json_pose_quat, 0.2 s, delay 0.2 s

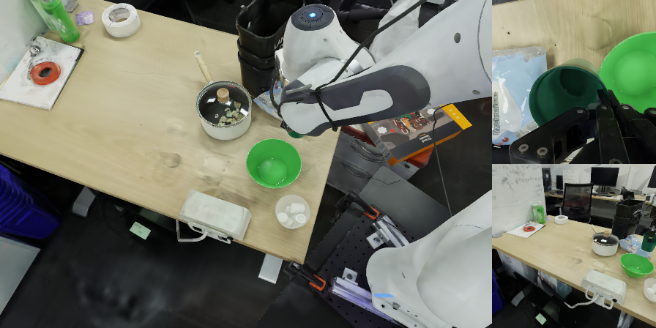R 425 -109 173, -1 -8 -100, -21 97 -7, 4. Camera 212 314 865, 30 -33 -90, -75 -67 -1
{"arm": {"position": [0.425, -0.109, 0.173], "rotation": [0.009, 0.107, -0.993, 0.039], "gripper": 0.004}}

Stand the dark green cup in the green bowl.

{"arm": {"position": [0.423, -0.047, 0.164], "rotation": [-0.004, 0.106, -0.994, 0.041], "gripper": 0.000}}
